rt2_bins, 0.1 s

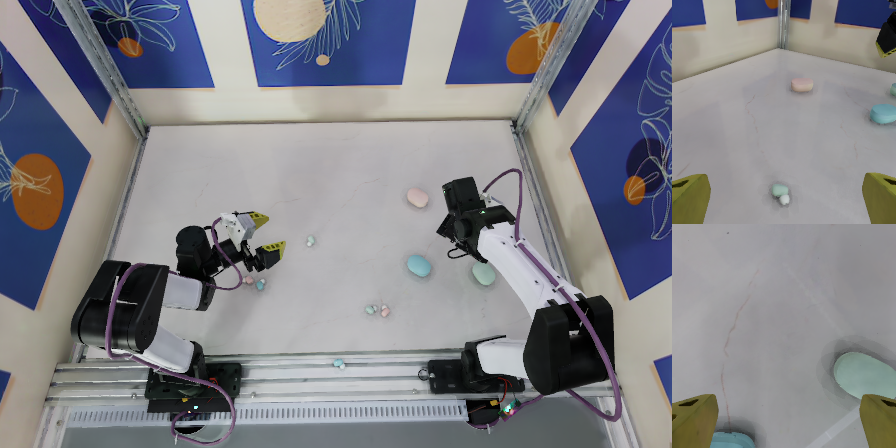R 284 -311 117, 39 -28 -88, -62 -79 -3, 72. L 297 135 140, 53 -84 -11, -84 -53 6, 75. Camera -179 -9 961, 52 0 -86, -2 -100 -1

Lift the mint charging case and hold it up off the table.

0 128 129 128 128 128 129 59 121 122 130 126 126 114 50
